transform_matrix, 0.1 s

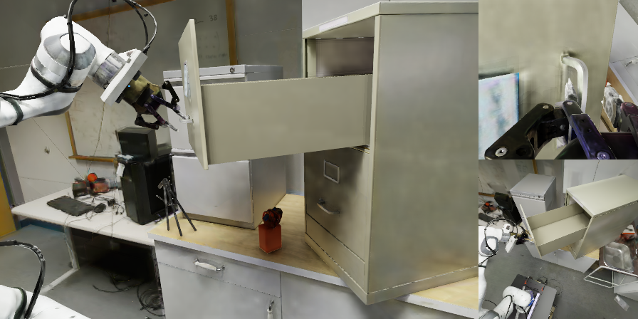R 411 34 532, 53 -51 -68, -51 45 -73, 30. Camera -177 -528 627, 81 53 -25, 53 -84 -6
matrix: -0.676 -0.509 0.533 0.411 -0.737 0.449 -0.505 0.034 0.018 -0.734 -0.679 0.532; gripper: 0.030

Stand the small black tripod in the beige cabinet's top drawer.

matrix: -0.683 -0.492 0.539 0.402 -0.730 0.471 -0.495 0.061 -0.010 -0.732 -0.681 0.562; gripper: 0.060
